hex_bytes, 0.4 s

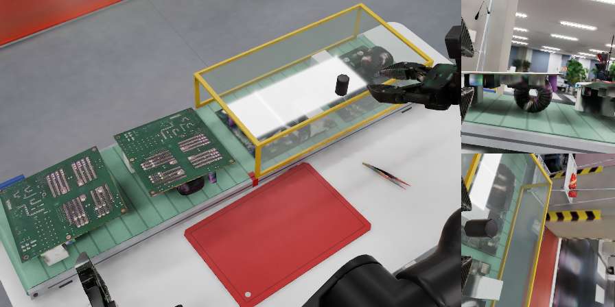R 297 923 988, -75 38 54, 58 -1 81, 47. L -262 1027 622, -42 2 91, 15 99 5, 33. Camera 1128, 0 76 65, 100 0 0

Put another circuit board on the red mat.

8028078008008008007BC7FD7E393B800800800A99
